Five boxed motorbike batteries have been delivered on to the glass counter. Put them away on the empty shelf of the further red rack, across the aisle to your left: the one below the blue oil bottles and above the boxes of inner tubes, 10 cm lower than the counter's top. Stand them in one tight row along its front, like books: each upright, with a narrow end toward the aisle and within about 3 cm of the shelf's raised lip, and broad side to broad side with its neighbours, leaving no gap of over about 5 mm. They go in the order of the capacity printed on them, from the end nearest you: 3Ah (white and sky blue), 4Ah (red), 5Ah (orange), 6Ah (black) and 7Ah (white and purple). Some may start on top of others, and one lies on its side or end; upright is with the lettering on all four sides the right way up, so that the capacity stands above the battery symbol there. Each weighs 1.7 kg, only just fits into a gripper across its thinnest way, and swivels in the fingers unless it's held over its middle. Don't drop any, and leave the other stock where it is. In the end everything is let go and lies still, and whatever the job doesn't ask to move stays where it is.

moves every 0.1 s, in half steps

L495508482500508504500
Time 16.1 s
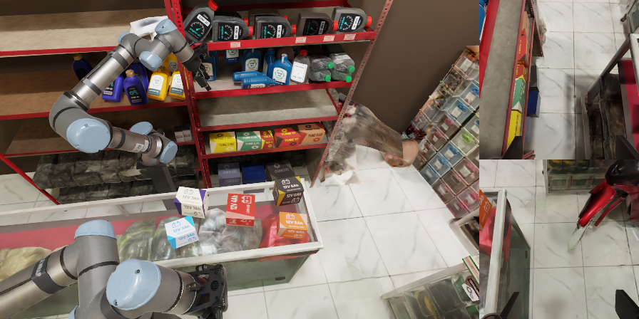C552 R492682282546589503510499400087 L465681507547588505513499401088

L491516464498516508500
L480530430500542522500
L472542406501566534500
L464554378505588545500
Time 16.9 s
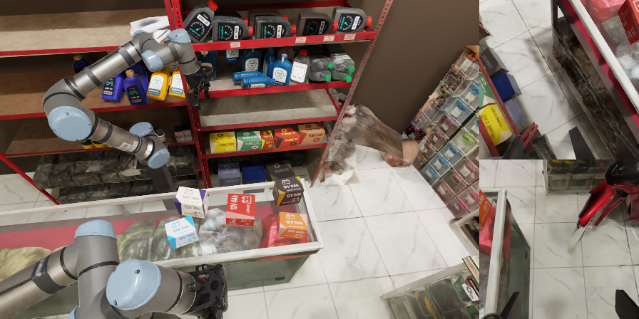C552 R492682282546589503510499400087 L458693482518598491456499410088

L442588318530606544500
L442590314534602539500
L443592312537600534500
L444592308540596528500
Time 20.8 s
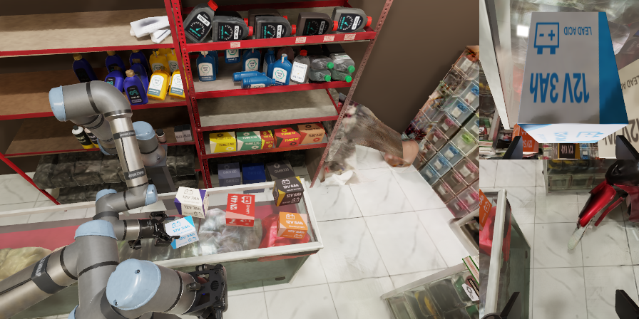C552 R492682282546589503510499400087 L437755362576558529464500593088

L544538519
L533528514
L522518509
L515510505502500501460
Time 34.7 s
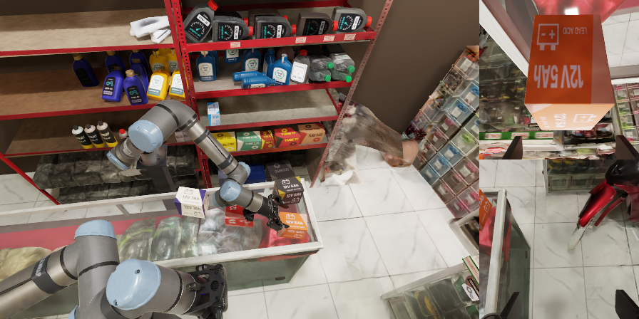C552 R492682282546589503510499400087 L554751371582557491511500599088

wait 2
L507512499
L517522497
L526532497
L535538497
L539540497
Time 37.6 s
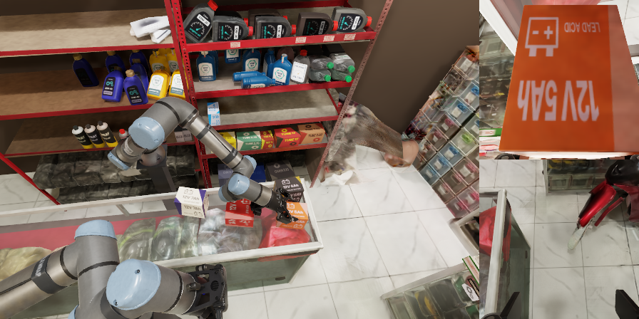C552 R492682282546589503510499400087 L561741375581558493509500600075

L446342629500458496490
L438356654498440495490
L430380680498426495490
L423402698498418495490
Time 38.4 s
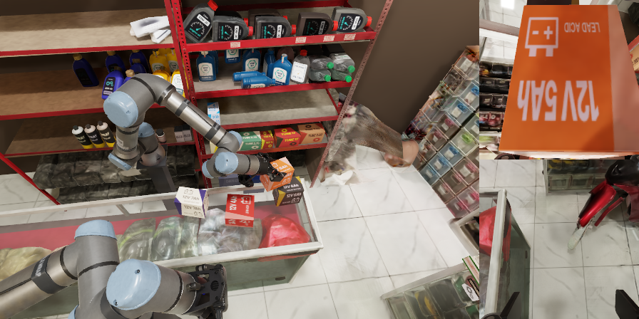C552 R492682282546589503510499400087 L544720419573557537455499589075

L422518733500432496490
L425532732500436496490
L427546732500438496490
L430554731500442496490
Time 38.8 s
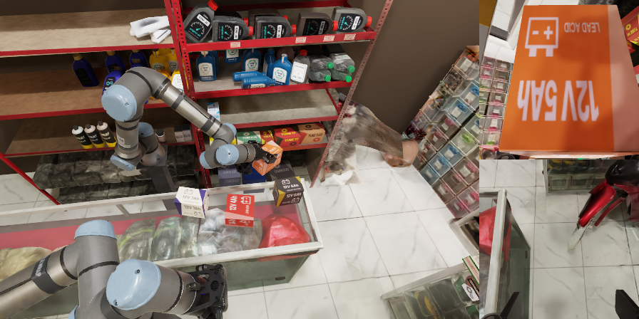C552 R492682282546589503510499400087 L535725446561557556433499574075

L432564727500444496490
L433570725502444496490
L435576724502446496490
L436582722502446496490
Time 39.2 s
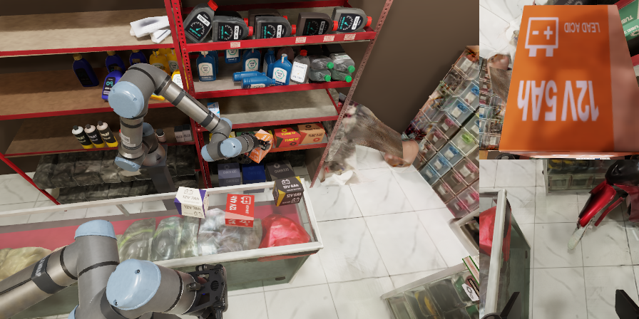C552 R492682282546589503510499400087 L527734473547556569418499557075

L437590721502446496490
L438594719502446496490
L439598717502446496490
L441600716502446496490
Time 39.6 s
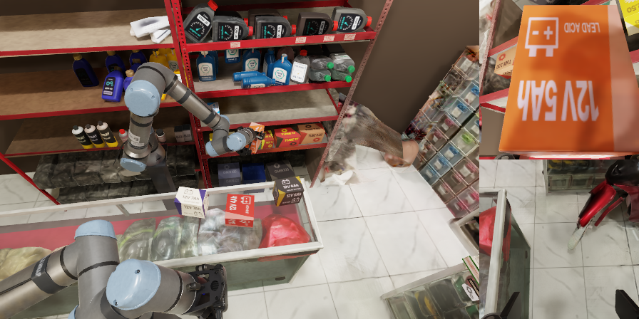C552 R492682282546589503510499400087 L520746499530555578407499537075

L441602716502444496490
L442604714502442496490
L443604713502440496490
L444604711502436496490
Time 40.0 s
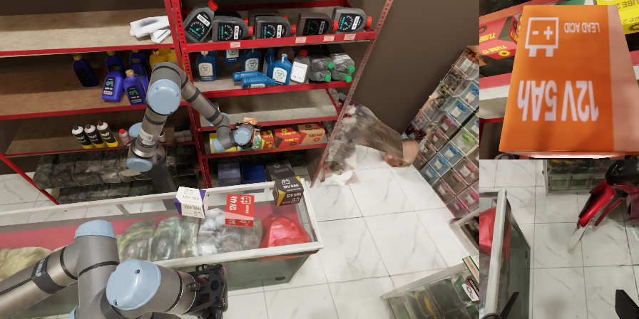C552 R492682282546589503510499400087 L513760525511555583401499514075

L452592695502442496490
L456584681502450496490
L468566649501464498490
L474550623503476499490
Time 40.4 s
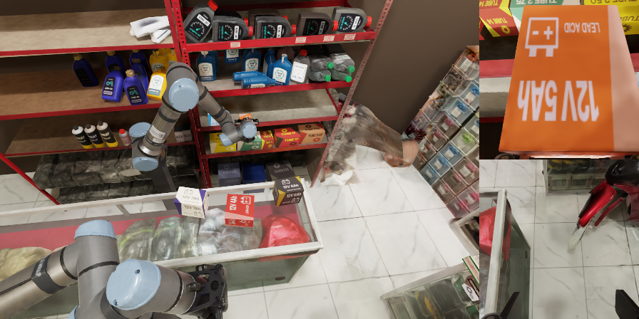C552 R492682282546589503510499400087 L507771546494555584400499493075

L484530583501486498490
L492514554502492496490
L496502531
L500498518
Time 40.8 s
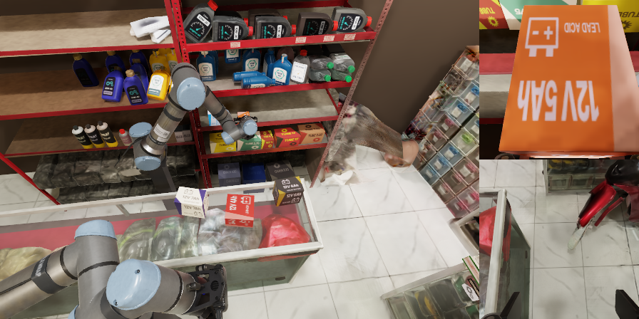C552 R492682282546589503510499400087 L506774553490554583401499489075

L502494510
L504494506
L505492504
L503494504
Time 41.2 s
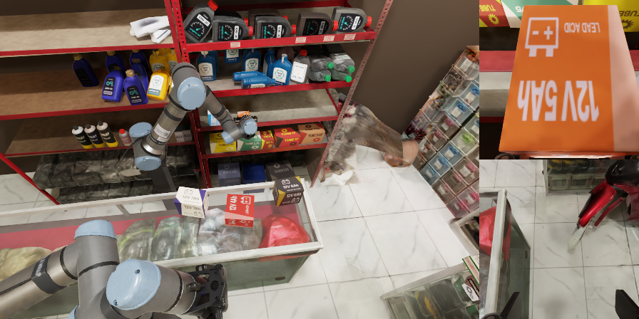C552 R492682282546589503510499400087 L506774555490554583401500489075

L502496501
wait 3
L498500513
L498502528
L493506556
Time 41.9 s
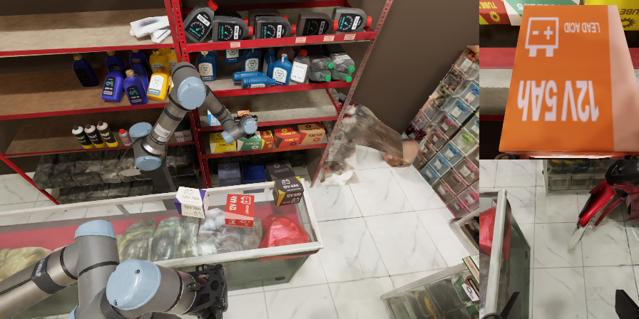C552 R492682282546589503510499400087 L506773556491554584401501488075

L489510582501500503490
L486514607
L483514625
L483512636
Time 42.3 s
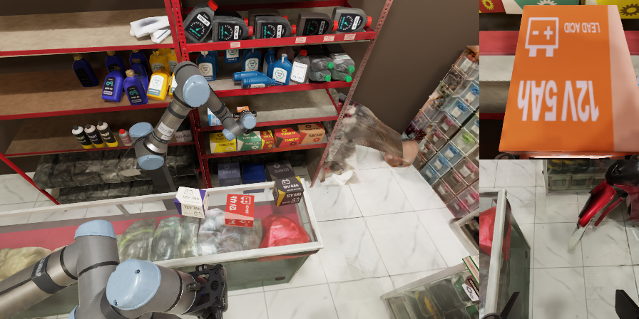C552 R492682282546589503510499400087 L505774568490554584401500488075

L481510640
L482510633
L483508627
L486508607
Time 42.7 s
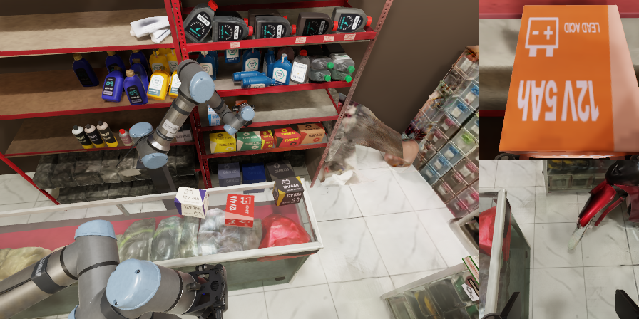C552 R492682282546589503510499400087 L503775584490554584401500488075

L488506590
L490520562
L493532541496500500490
L497546525
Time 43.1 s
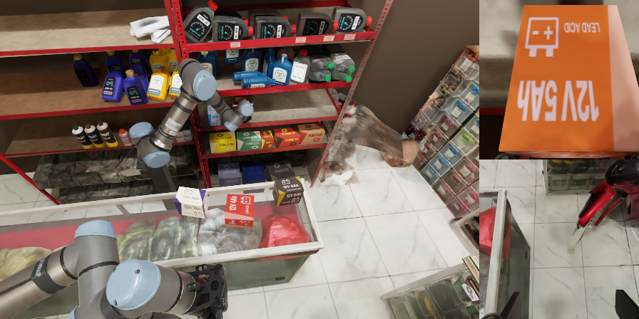C552 R492682282546589503510499400087 L502776592490554584401500488075

L497556514492500498490
L498556508494500499490
L497552505
L498538504497500501514
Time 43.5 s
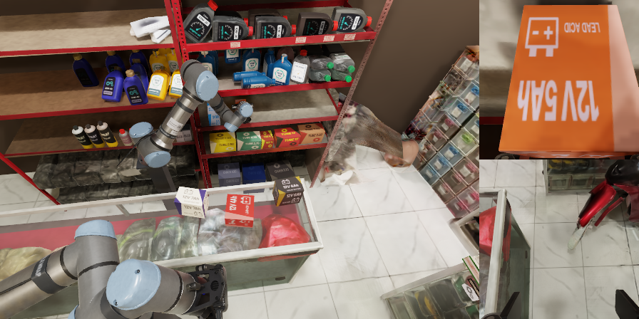C552 R492682282546589503510499400087 L501782594490556582401500488075

L498526504497500501513
L498518504499500502513
L499512502500500500513
L499508502500500500513
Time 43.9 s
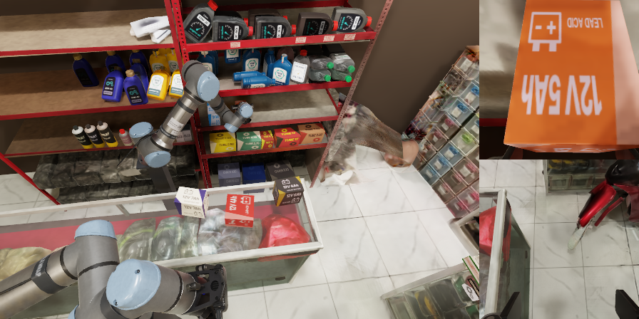C552 R492682282546589503510499400087 L502783594491556582401501488088

L498512499
L496512498
L499510497
L499506497
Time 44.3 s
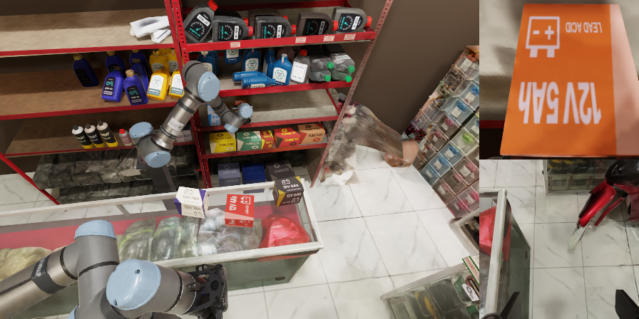C552 R492682282546589503510499400087 L501784594490556582401500488088

hold
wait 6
L504484482
L505470462
L512452430
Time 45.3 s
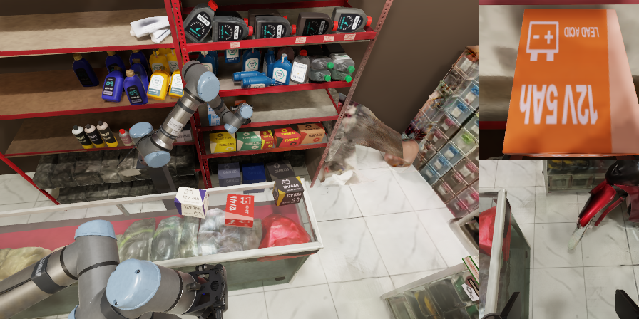C552 R492682282546589503510499400087 L501784592490556582401500488088

L515438405
L527430371500514500500
L536428344500526500500
L548430319500546500500
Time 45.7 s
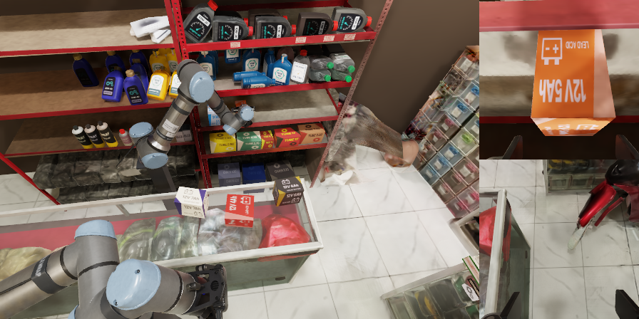C552 R492682282546589503510499400087 L504776578494556582400500493088

L557432301500560500500
L565434289500568500500
L567436279500572500500
L569440276500570500500
